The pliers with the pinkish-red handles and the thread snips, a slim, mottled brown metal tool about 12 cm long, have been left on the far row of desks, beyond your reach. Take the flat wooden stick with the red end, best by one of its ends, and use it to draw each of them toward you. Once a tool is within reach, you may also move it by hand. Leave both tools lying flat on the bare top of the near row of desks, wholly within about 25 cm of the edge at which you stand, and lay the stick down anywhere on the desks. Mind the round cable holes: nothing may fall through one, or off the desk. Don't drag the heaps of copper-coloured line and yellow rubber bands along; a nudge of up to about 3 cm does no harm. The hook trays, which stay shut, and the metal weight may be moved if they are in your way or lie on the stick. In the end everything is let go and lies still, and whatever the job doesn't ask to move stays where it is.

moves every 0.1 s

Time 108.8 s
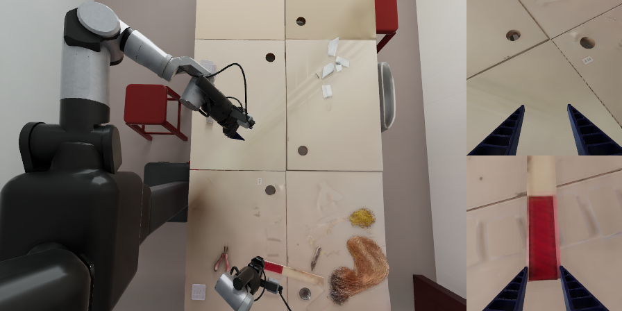C585 R537716140551585487475500403041e459625110 L518685289562568462448500415055e421604336

R507500465500488500490
R506500465500490500490
R506500466500490499490
R506500467500489499490
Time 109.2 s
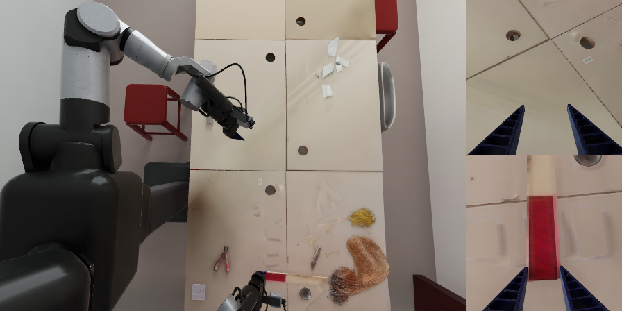C585 R539716127553585497493501400041e455620104 L518685289562568462448500415055e421604336

R505501467499490500490
R504500479499494500490
R504498483500496499490
R503499486500494499490
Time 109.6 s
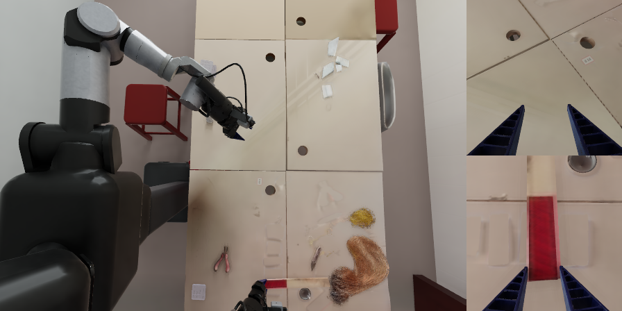C585 R540717118553585502503500400041e454617102 L518685289562568462448500415055e421604336

R503499482499495500490
R503499487500496500490
R504498488
R502499490499498500490
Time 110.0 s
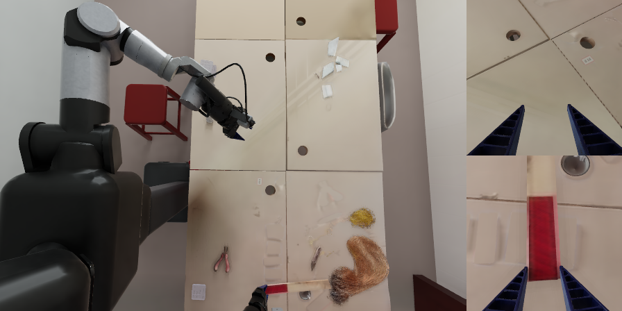C585 R541717113552585505509500400041e454616101 L518685289562568462448500415055e421604336

R501500493500497500490
R502499493
R502499492500499499490
R502499493499498499490
